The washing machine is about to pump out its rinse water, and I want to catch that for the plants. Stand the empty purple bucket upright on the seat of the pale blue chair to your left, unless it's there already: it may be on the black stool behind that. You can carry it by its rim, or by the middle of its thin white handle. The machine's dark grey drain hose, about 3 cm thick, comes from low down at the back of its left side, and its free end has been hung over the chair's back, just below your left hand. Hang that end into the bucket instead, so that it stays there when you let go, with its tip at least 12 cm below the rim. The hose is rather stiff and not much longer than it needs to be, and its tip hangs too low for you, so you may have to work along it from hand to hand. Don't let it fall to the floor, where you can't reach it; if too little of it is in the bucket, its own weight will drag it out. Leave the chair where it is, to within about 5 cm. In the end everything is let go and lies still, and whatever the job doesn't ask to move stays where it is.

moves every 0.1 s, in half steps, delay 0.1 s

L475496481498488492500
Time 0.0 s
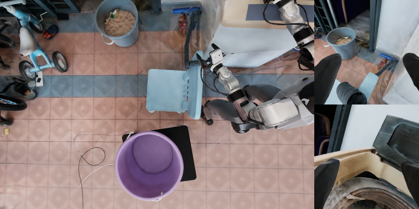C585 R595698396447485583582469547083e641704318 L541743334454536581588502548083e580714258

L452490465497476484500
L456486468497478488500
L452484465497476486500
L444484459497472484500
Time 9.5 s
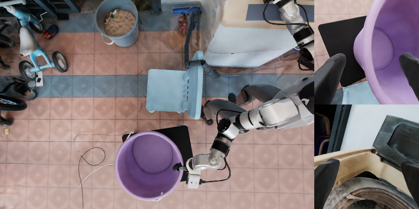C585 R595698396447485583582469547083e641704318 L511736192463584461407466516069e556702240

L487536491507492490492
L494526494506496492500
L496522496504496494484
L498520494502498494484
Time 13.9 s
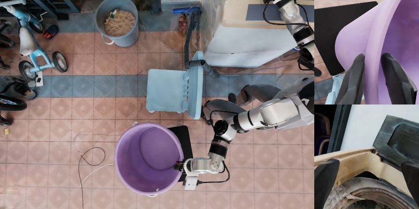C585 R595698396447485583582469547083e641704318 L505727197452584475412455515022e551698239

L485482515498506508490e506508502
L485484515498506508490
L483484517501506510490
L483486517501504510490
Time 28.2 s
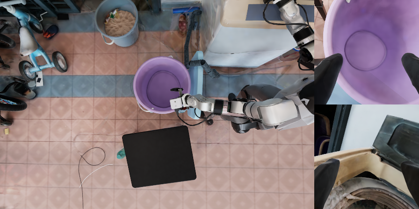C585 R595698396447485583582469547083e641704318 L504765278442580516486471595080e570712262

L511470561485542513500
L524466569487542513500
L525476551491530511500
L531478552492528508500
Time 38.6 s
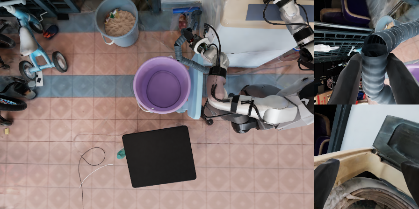C585 R595698396447485583582469547083e641704318 L513717343443547567543587476030e541683272

L455452513492524538490
L455452511492522538490
L457454510490522539490
L458454506490522541490
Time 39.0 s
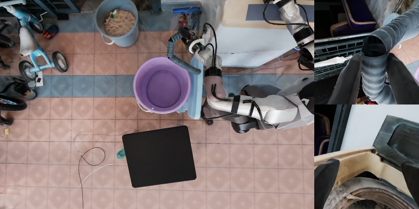C585 R595698396447485583582469547083e641704318 L509715344446543572520590461030e539679271

L462456504492522540490
L466460500492522540490
L468460500492520540490
L468460498494520542490
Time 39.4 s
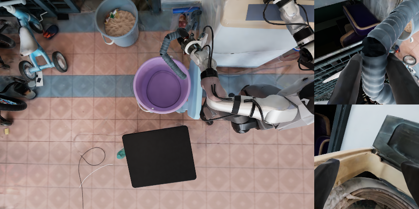C585 R595698396447485583582469547083e641704318 L506715344450541576495587450030e538677270

L470462494496520542490
L469466490496520540490
L469468490498518538490
L471470490502512530490
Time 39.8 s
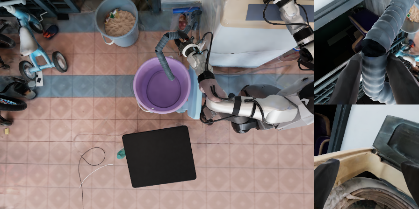C585 R595698396447485583582469547083e641704318 L505715343455537581469579446030e538675269

L471470490504508528490
L471470488504508528490
L471470488504508530490
L471470488503504524490
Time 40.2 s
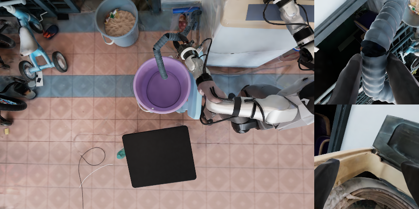C585 R595698396447485583582469547083e641704318 L505716341458535584454572447030e537675268

L472468494507500518490
L472464498509496512490
L472464500510494507490
L476464501510494507490
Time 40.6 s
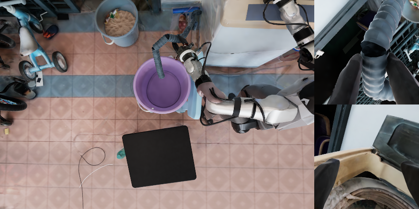C585 R595698396447485583582469547083e641704318 L504716340459534585448568448030e537676267

L476464501510494507490
L474464501510494507490
L478468501508496506490
L484474501506496504490
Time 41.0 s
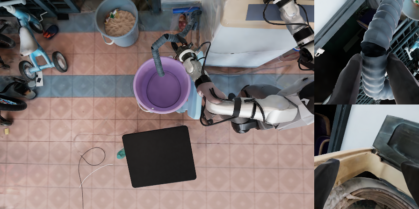C585 R595698396447485583582469547083e641704318 L503715340458532585447568449030e537675267

L492482502
L492486500
L494490500
L494492500
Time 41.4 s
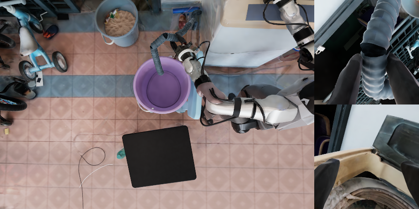C585 R595698396447485583582469547083e641704318 L502713340457530585447568449030e537675267

L496494500
L496496498
L496496498
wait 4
L501526488
L505554476
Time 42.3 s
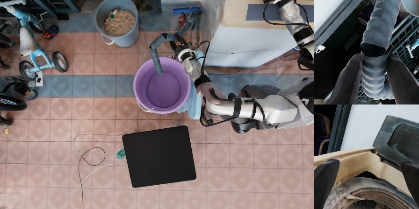C585 R595698396447485583582469547083e641704318 L501713340457529585447568449030e537675267

L507562474500500498490
L513570473498500492490
L518582471497500488490
L523582473495500486490
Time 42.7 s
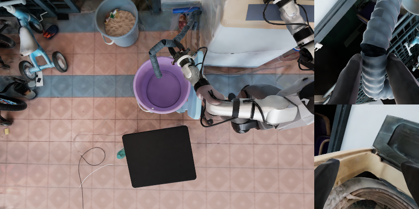C585 R595698396447485583582469547083e641704318 L500720335454527584448568449030e538680266

L529590472493500480490
L528594466493498476490
L530592468493498476490
L528592464492494470490
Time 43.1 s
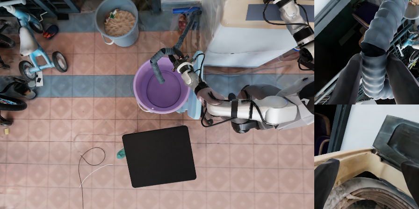C585 R595698396447485583582469547083e641704318 L500730329451529582454571447030e540685265

L530594460494490464490
L532580470494494468490
L533574474496492466490
L531574472496488462490
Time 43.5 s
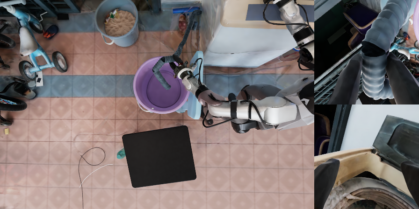C585 R595698396447485583582469547083e641704318 L500739323449535578467576444030e542690264

L532578468497482454490
L534574470497480450490
L537572472499478448490
L539574472499478448490
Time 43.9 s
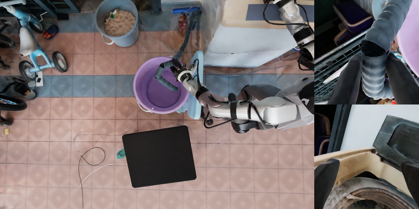C585 R595698396447485583582469547083e641704318 L499745319446543572490582443030e543692264

L540574472499478450490
L541570474499478450490
L543570476501476450490
L545568477501476450490
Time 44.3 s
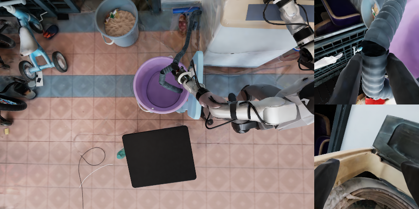C585 R595698396447485583582469547083e641704318 L499751315444553564518583447030e544693263

L545568477501474452490
L545566479503474454490
L547564481504478456490
L545558483502482462490
